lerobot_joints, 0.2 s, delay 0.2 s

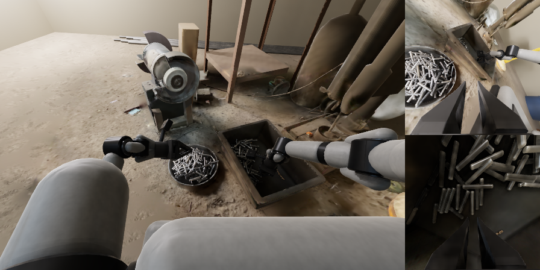R joints -40 25 -70 -51 18 32 -32, 488 -233 42, 5 7 -100, 86 -51 0, 15. L joints 12 33 8 -125 45 67 -39, 466 117 247, 32 -83 -45, -48 -56 68, 23. Torso joints 12. Base. Camera 65 59 748, 69 0 -72, 0 -100 0
{"right_j1.pos": -40.4, "right_j2.pos": 25.4, "right_j3.pos": -69.6, "right_j4.pos": -51.2, "right_j5.pos": 18.2, "right_j6.pos": 31.7, "right_j7.pos": -31.8, "right_grip.pos": 17, "left_j1.pos": 12.1, "left_j2.pos": 32.9, "left_j3.pos": 8.3, "left_j4.pos": -124.7, "left_j5.pos": 44.7, "left_j6.pos": 67.2, "left_j7.pos": -39.4, "left_grip.pos": 25, "t1.pos": 11.9, "forward.pos": 0.0, "left.pos": 0.0, "turn_left.pos": 0.0}

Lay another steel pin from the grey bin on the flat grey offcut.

{"right_j1.pos": -38.6, "right_j2.pos": 22.8, "right_j3.pos": -67.5, "right_j4.pos": -46.7, "right_j5.pos": 15.4, "right_j6.pos": 29.7, "right_j7.pos": -32.4, "right_grip.pos": 17, "left_j1.pos": 12.1, "left_j2.pos": 32.9, "left_j3.pos": 8.3, "left_j4.pos": -124.7, "left_j5.pos": 44.7, "left_j6.pos": 67.2, "left_j7.pos": -39.4, "left_grip.pos": 26, "t1.pos": 11.9, "forward.pos": 0.0, "left.pos": 0.0, "turn_left.pos": 0.0}
